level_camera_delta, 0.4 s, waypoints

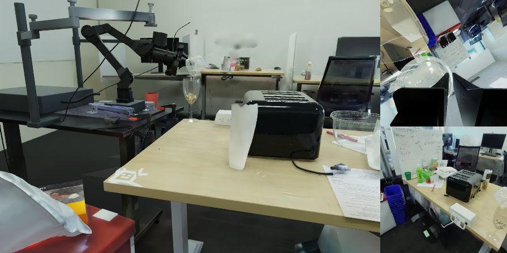R 11 60 1362, 97 24 -1, 14 -51 85, 4. Camera 338, 0 27 96, 100 0 0

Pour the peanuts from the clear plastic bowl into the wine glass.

R498498496500500499496
